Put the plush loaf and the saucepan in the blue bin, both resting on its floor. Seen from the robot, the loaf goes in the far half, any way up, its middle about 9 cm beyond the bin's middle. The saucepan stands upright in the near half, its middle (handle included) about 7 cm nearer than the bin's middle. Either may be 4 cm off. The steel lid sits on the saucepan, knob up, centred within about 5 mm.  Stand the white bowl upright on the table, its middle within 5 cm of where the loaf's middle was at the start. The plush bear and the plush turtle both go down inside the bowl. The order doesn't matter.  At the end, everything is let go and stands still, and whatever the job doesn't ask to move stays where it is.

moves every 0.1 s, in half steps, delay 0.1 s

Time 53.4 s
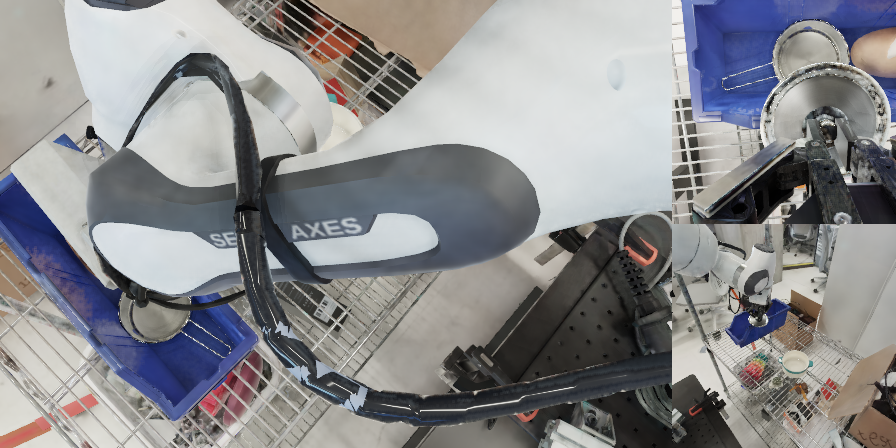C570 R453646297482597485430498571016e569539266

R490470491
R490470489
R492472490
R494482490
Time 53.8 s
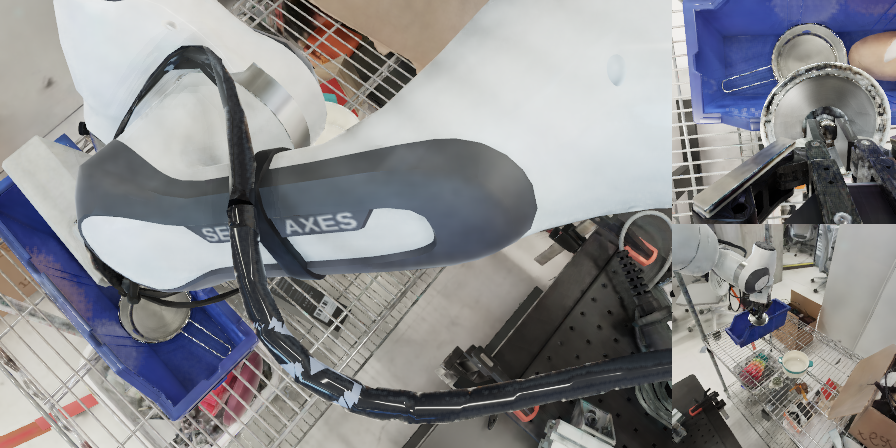C570 R452644296482597484430499571016e569539266

R498490493
R501498496
hold
hold
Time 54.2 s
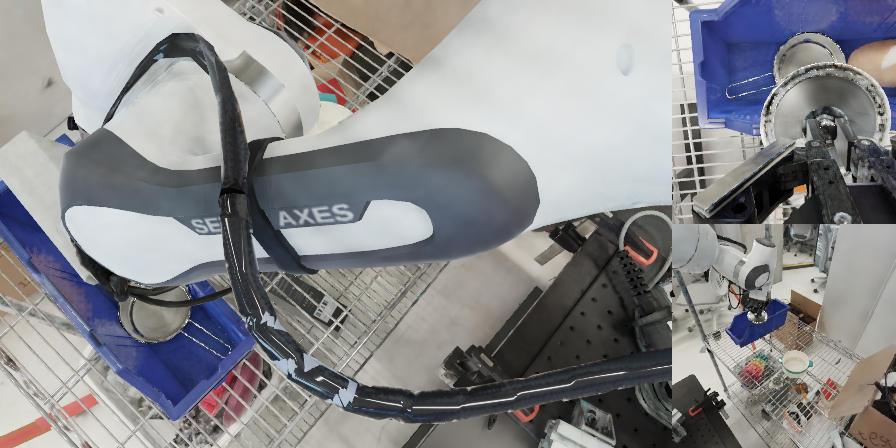C570 R451643295482597483430500571016e569539266

hold
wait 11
R480498483512498493490
R459500465523498483490
R440500452531496475490
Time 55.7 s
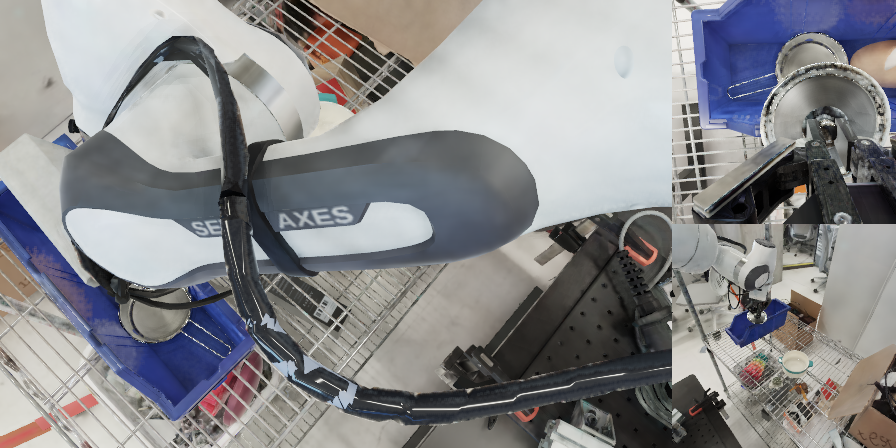C570 R451643294484597483429500570016e568540265

R423504446538498472490
R427522463534500480490
R438540485529504484490
R461562509519504490490
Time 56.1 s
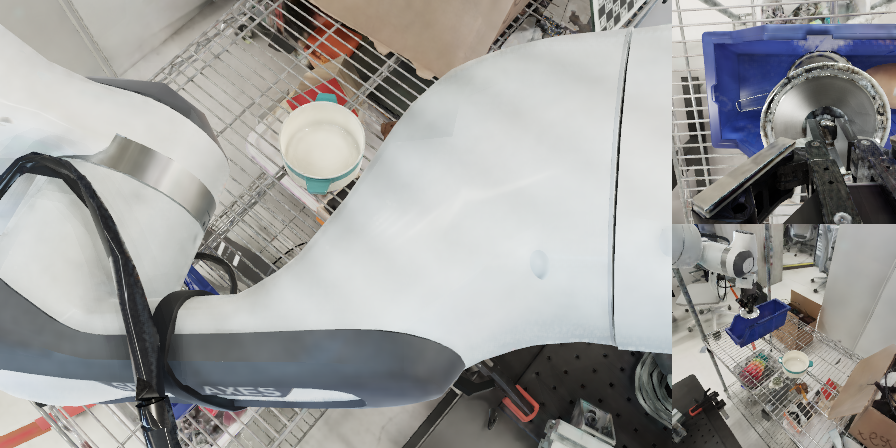C570 R445642284495600494426500568016e561546257

R475572525514506495490
R484580529511506499490
R485580525508506500490
R483582520510504502490
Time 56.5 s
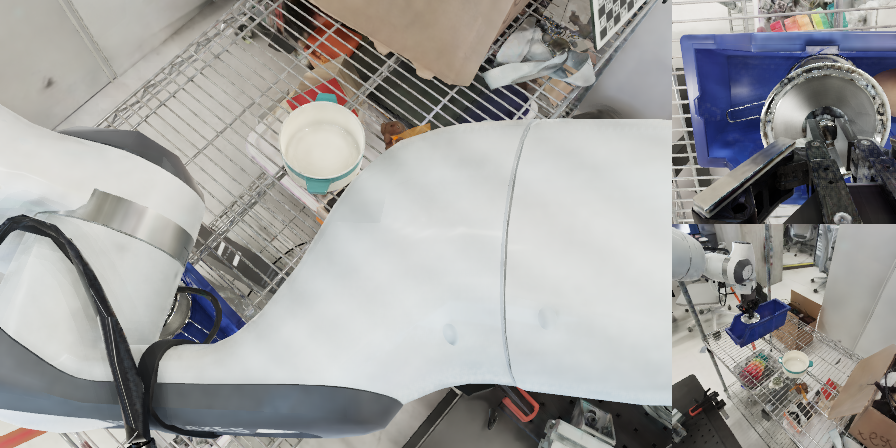C570 R442652283499600499426500568016e556556255

R481580518510504502490
R480560516510504502490
R480552516509504504490
R478544515509504504490
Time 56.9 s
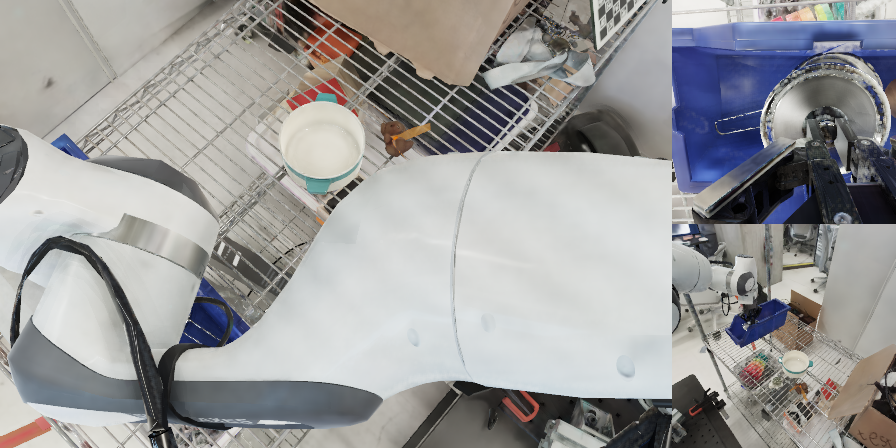C570 R443665284500600498427501568016e554564256

R480538514509504504490
R480536514509502504490
R480532514509502504490
R480526514510502502490
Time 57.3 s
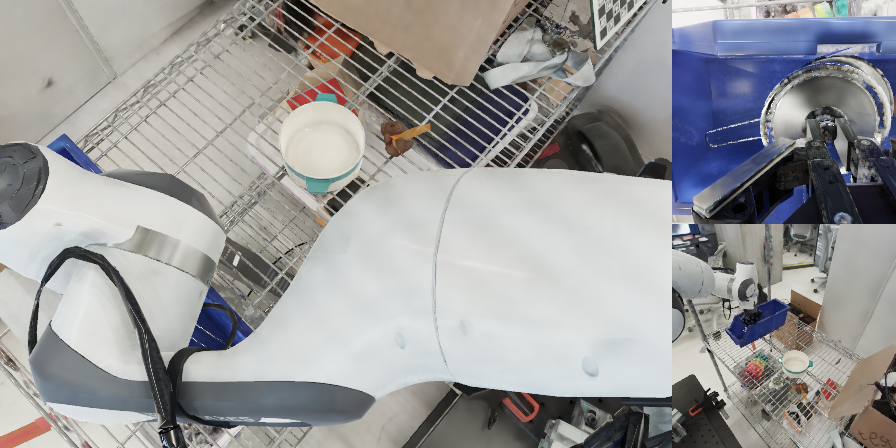C570 R443671284500600498427501568016e554568256

R480520514510502502490
R481518512510502502490
R483518510510502502490
R485514511510502502490
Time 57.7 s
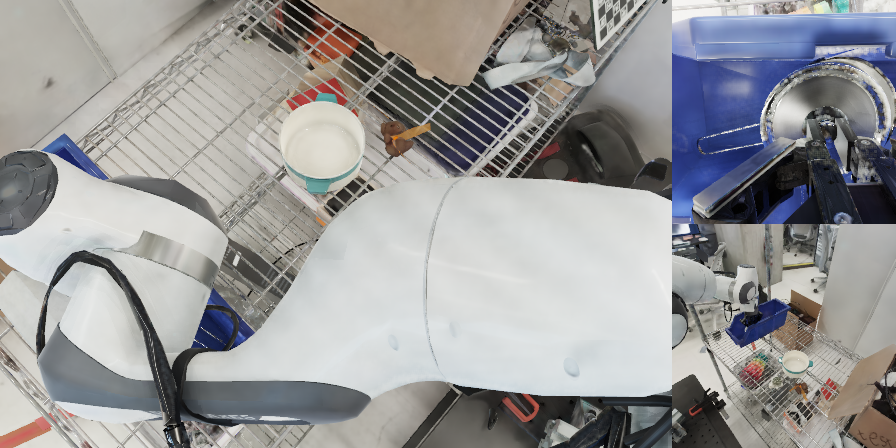C570 R442674285500600498427501568016e553571256

R483514510510502502490
R483514510510502502490
R483510510510502502490
R484508508510502502490
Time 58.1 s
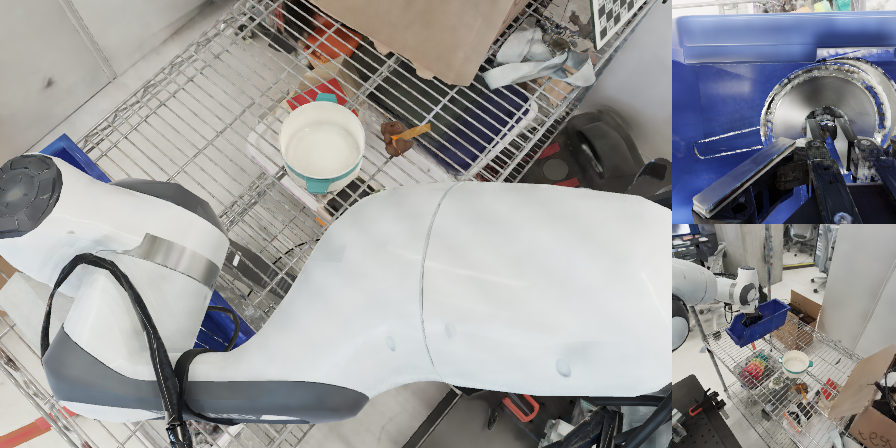C570 R442676285500600498427501568016e553572256

R485508509510502502490
R486508507510502502490
R488508507510502502490
R488508507510502502490
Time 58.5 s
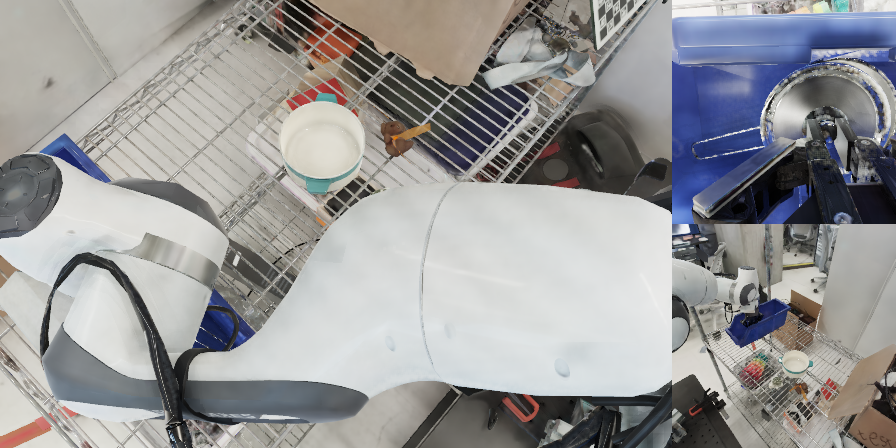C570 R442676285500600499427501568016e553573256

R488508507508502502490
R490508506506502501490
R493506504
R497506503
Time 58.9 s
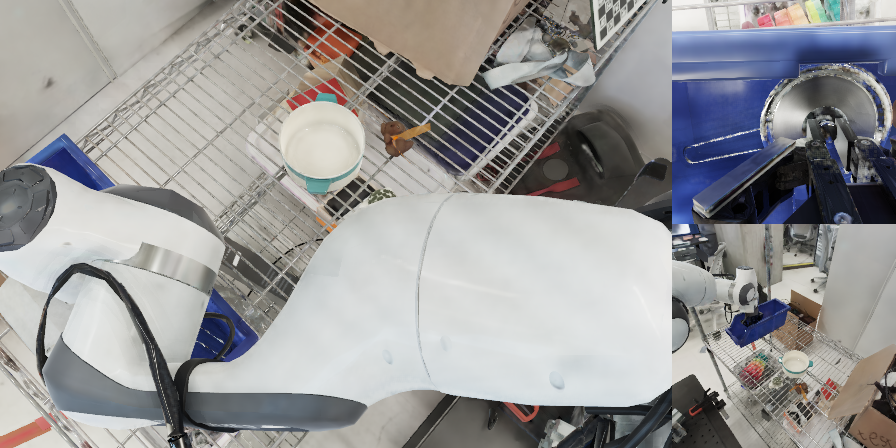C570 R440676286499600502428498569016e553574256

R502504500
R504504501
R504504499
R504504499
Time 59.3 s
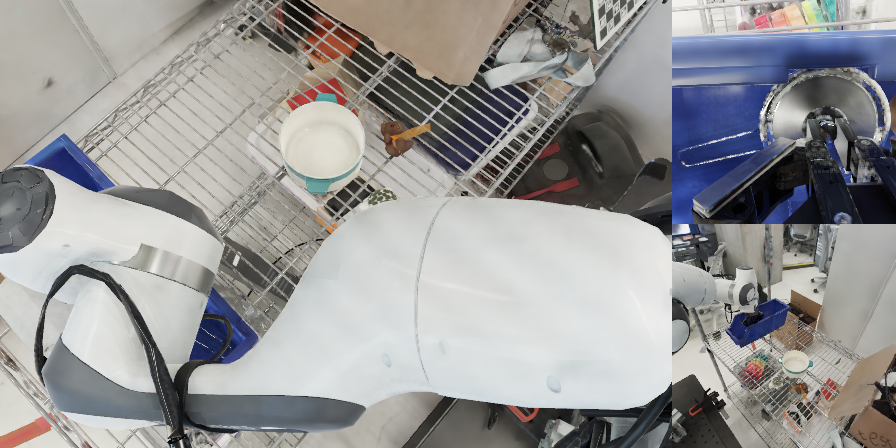C570 R440676286498600503428497569016e553575255

R504504499500500500516
R504504499500500500516
R504504499500500500516
R505504497499500498509
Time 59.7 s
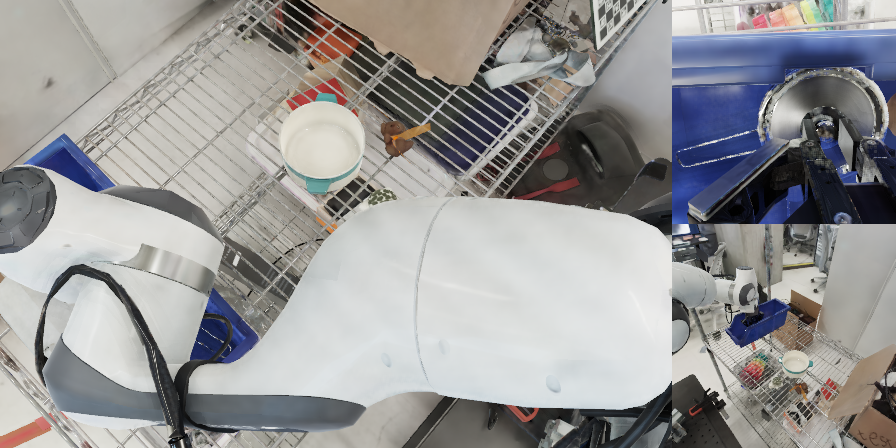C570 R440677286498600503428496569023e553575255

R505502495
R507502496
R505502495
R505502495
R505502495
R505502495
R505502495
R507476496
R507452496
R508422494498500500500
R510392492496500501500
R516364487493500502500
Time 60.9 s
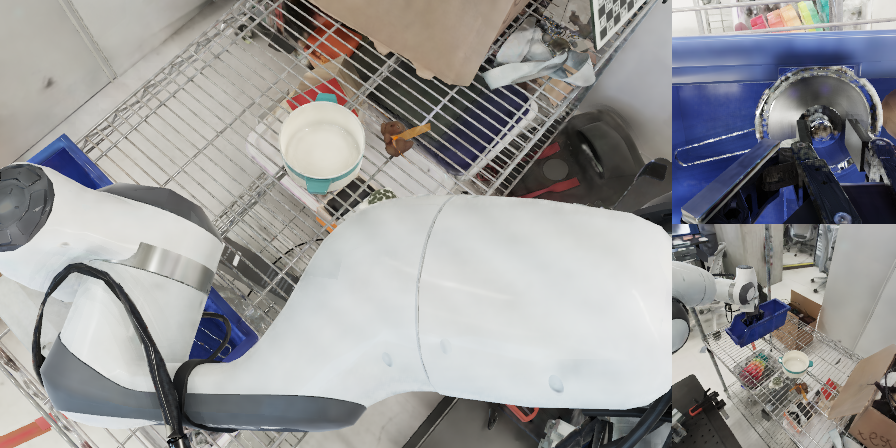C570 R439674287497600503428495569032e553573255

R523350483491500502500
R544358490487502503506
R564372499485504500506
R586410517486508499523
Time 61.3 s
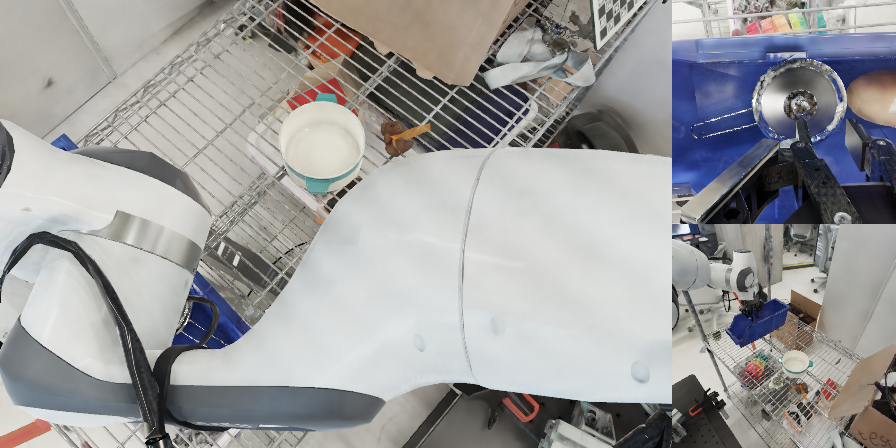C570 R438657288494600503429493570035e555561256

R598440531488512499518
R600462537490512498516
R602472538492512498524
R598474537494512499517
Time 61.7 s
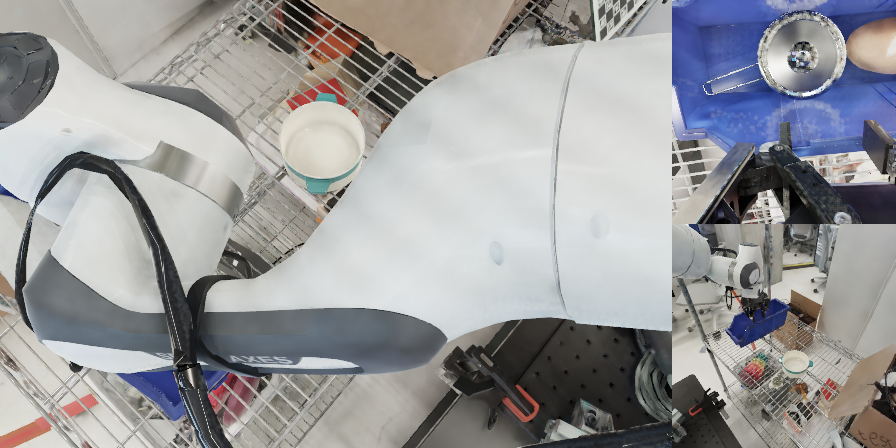C570 R449651296495600501433496574057e561548260

R596470538494514500515
R573468520494510500505
R573470522494510500510
R574472525496512501510
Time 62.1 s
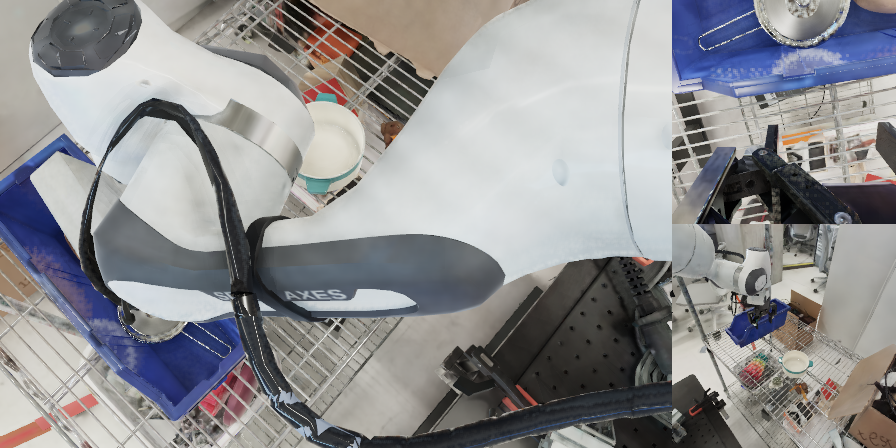C570 R460652304497600501438497579074e566541263

R582476535496514501509
R565476522495510503500
R566478525495510503500
R567482527495512503500
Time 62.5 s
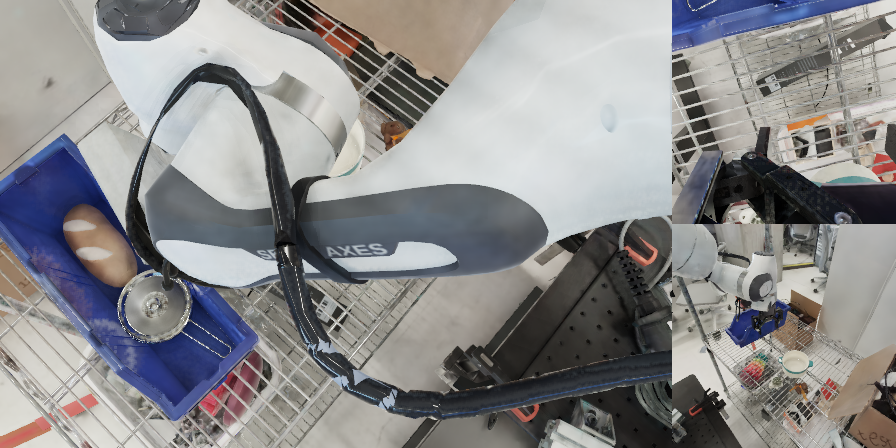C570 R469653311498600501443498582084e570537264

R576486535496512501500
R560482523496510501500
R562482526495510503500
R563484528497510503500
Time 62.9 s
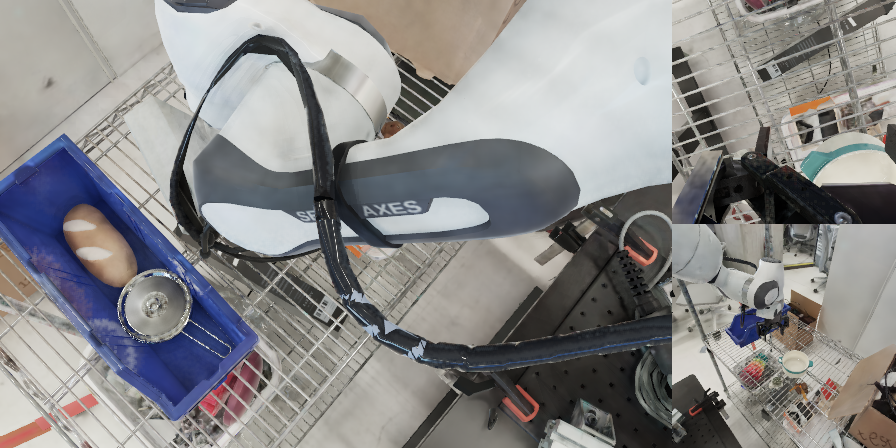C570 R478655318499600501449498586084e573535267

R572486534497512503500
R556482522495510503500
R558484525495510503500
R561484528495510503500
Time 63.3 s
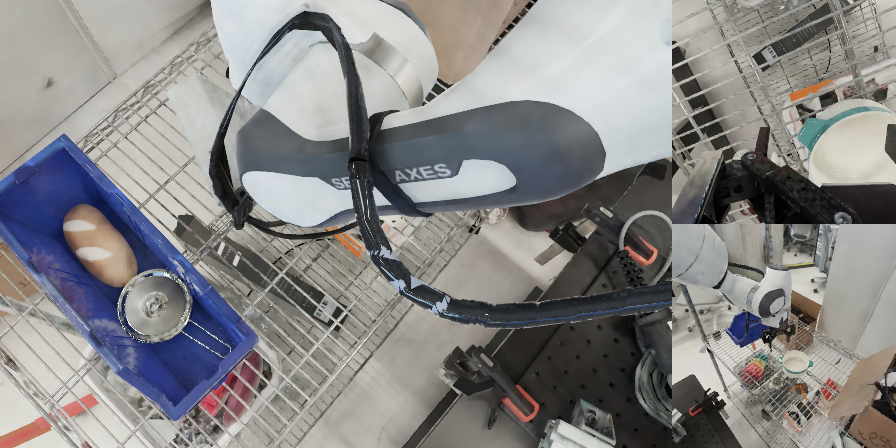C570 R487658325500600501454499589084e575533269

R569488536497512503500
R554484524497508503500
R555484526497508503500
R557486529497508503500
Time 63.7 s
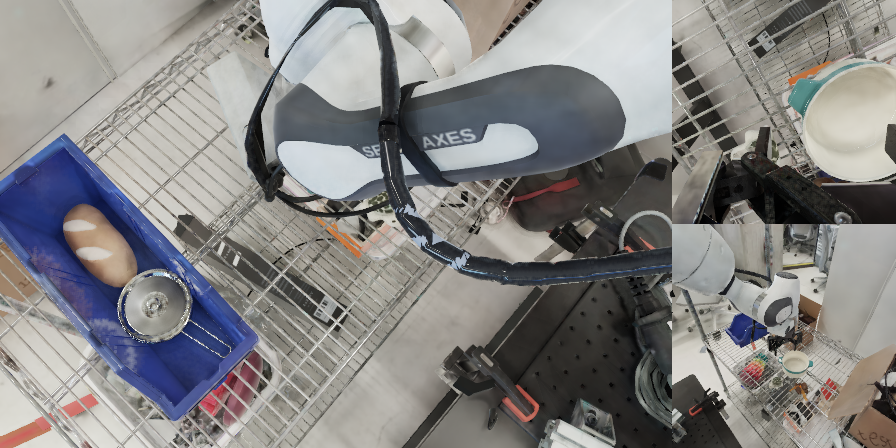C570 R496660332501600502460499592084e577532271

R565488537497510503500
R551484525495508505500
R553486528495508505500
R556486531495508505500
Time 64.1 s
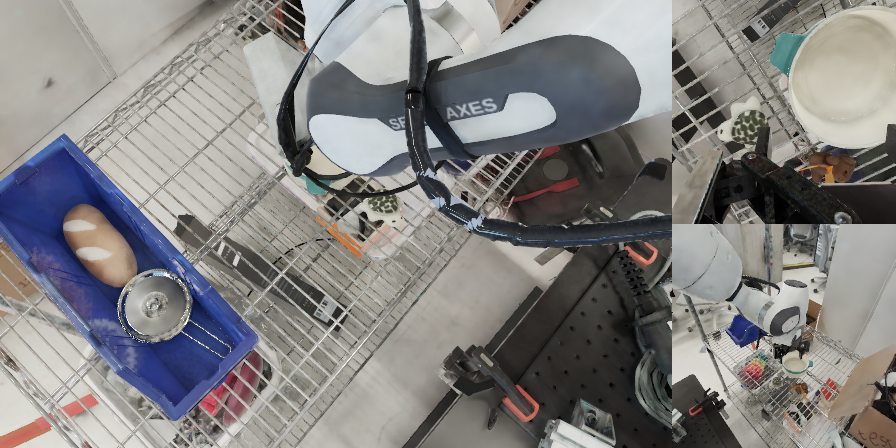C570 R504663339502600502466499594084e579532273

R560488533497508505500
R548486524497504505500
R542486521497504505500
R533484515497502505500
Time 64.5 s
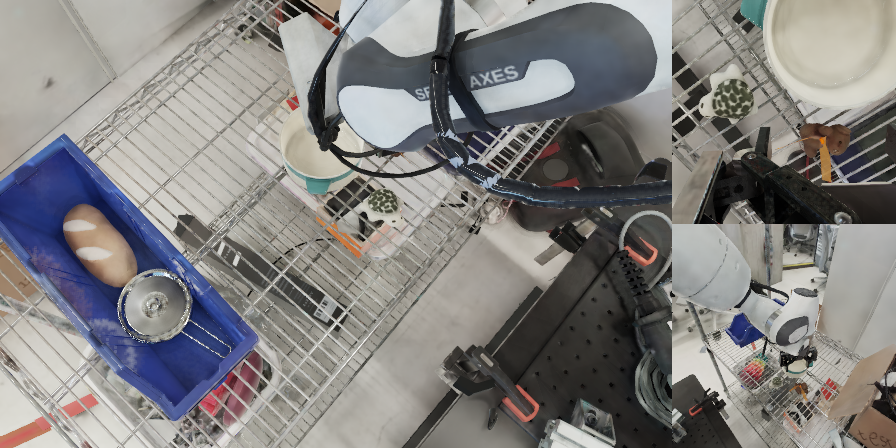C570 R513665346502600502473499596084e582532276

R530484514497502505500
R524484510
R520484509497500505500
R515484506497498505500
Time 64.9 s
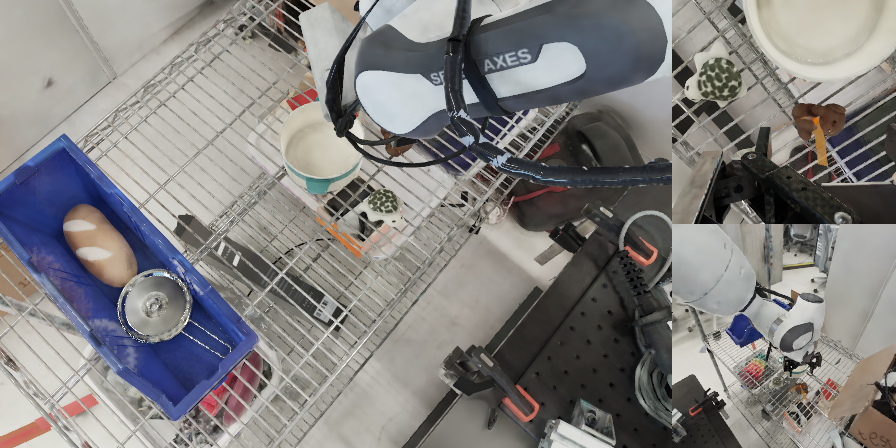C570 R518666349503600502476499597084e583532277

R514484503497498505500
R512484503497498505500
R510484502497498505500
R509486504497498505500
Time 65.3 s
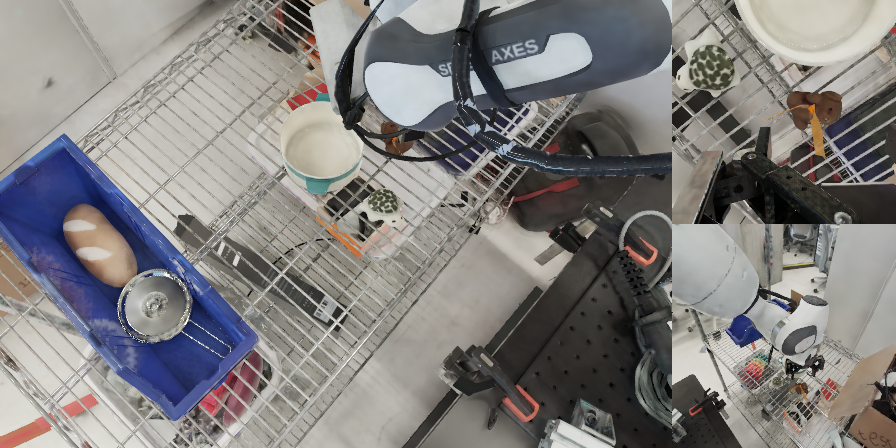C570 R521666352503600502478499597084e584532278

R506484501497498505500
R500484498497496505500
R497484495497496505500
R496484493497494505500
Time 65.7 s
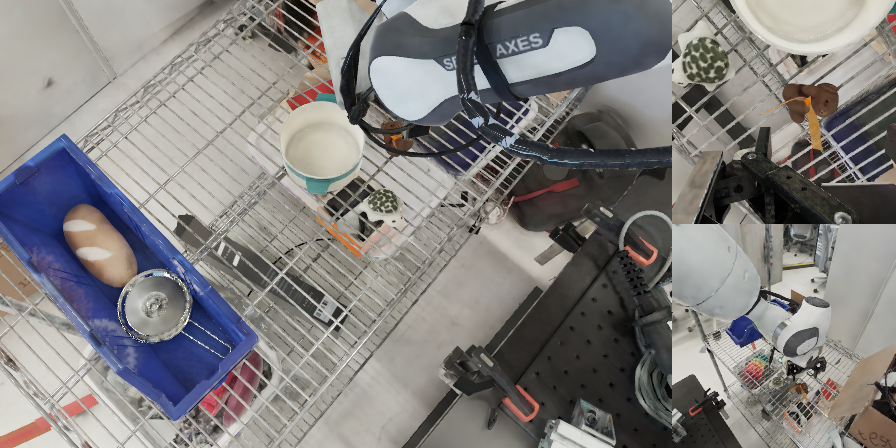C570 R522666353504600502479499598084e584532278

R496484493497494505500
R496484493497494505500
R496484493497496505500
R497484495
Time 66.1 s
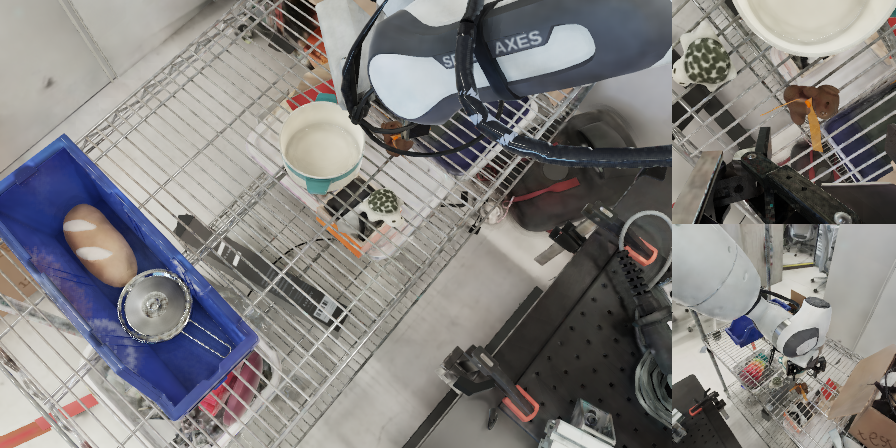C570 R522666353503600501477500597084e584532278

R500486494
R501490494
R502496492
R501500494
